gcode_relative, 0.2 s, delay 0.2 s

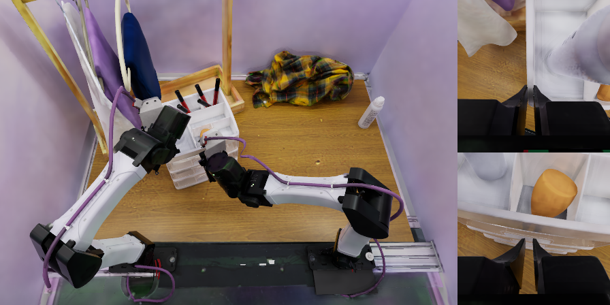R 265 103 171, 80 48 -37, 53 -85 3, 12. L 265 229 242, 66 26 -70, 36 -93 0, 8. Camera -160 45 958, 50 -1 -87, -1 -100 0

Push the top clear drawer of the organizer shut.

T1 G91 G1 X-12.7 Y-5.6 Z3.9 A1.9 B-1.5 C-1.0 S12.0
T2 G91 G1 X0.3 Y0.1 Z0.0 A0.0 B0.0 C0.0 S0.0
